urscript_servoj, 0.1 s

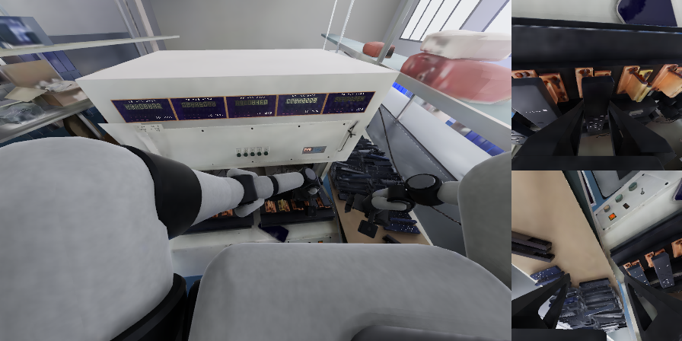R joints -35 93 -63 -120 -55 -20 -42, 338 -351 179, 11 -9 -99, 52 86 -2, 88. L joints -34 -16 -67 -53 -78 -18 -77, 473 -148 96, 23 19 -95, -12 98 17, 35. Torso joints 680. Base. Camera 65 60 715, 70 0 -72, 1 -100 0
servoj([-0.6067, 1.6164, -1.0989, -2.0915, -0.9512, -0.3551, -0.7396]) # right
rq_move(5) # right
servoj([-0.5899, -0.2714, -1.1771, -0.9253, -1.3625, -0.3125, -1.3436]) # left
rq_move(155) # left
set_torso([0.680])
set_base([0.000, 0.000, 0.0000])

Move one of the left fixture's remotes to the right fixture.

rq_move(0) # right
servoj([-0.5900, -0.2722, -1.1771, -0.9240, -1.3625, -0.3125, -1.3417]) # left
rq_move(190) # left
set_base([0.000, 0.000, 0.0003])
